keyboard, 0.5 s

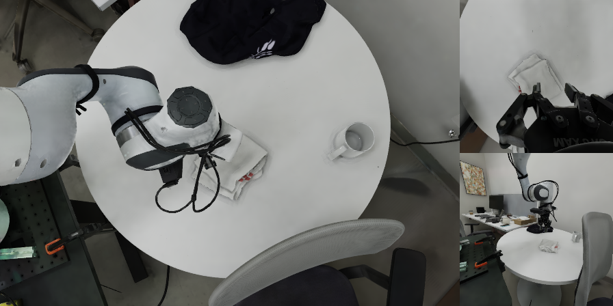R -62 912 174, -1 100 0, -35 0 94, 50. Camera 1065, 0 99 17, 100 0 0

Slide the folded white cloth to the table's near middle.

> d33 f36 s13 q1 x1
